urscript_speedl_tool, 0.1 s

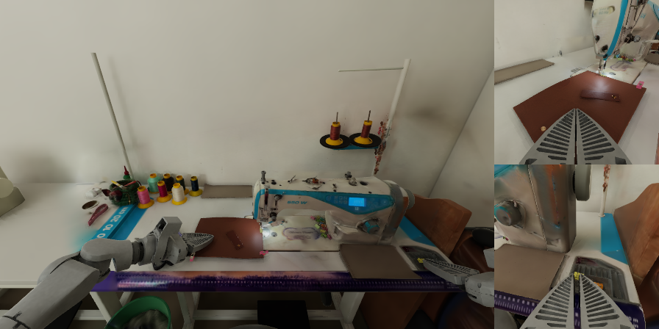R 564 552 412, -18 53 83, 98 1 20, 7. L -136 563 524, 67 44 60, 67 1 -75, 0. Base. Camera 583, 0 45 89, 100 0 0

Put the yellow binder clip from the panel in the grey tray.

speedl(in_tool([-0.004, -0.002, 0.009, 0.00, 0.00, 0.00]), a=5) # right
rq_move(255) # right
speedl(in_tool([0.000, 0.000, 0.000, 0.00, 0.00, 0.00]), a=5) # left
rq_move(255) # left
set_base([0.000, 0.000, 0.00])
